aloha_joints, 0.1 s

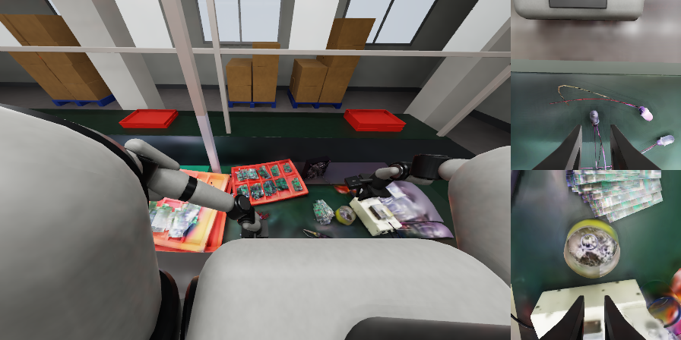R joints -33 92 -50 -115 -2 8 -56, 389 -373 173, 0 10 -100, 100 2 0, 14. L joints -58 31 -108 -99 -48 -4 -48, 281 58 29, -3 1 -100, -2 100 1, 20. Torso joints 660. Base. Camera 63 61 669, 70 -1 -72, 0 -100 1
[-1.017, 0.537, -1.884, -1.726, -0.841, -0.075, -0.832, 0.22, -0.571, 1.597, -0.876, -2.000, -0.029, 0.136, -0.974, 0.15, 0.660, 0.000, 0.000, 0.000]

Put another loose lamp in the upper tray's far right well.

[-1.004, 0.529, -1.885, -1.715, -0.847, -0.068, -0.831, 0.24, -0.571, 1.597, -0.876, -2.000, -0.029, 0.136, -0.974, 0.16, 0.660, 0.000, 0.000, -0.001]
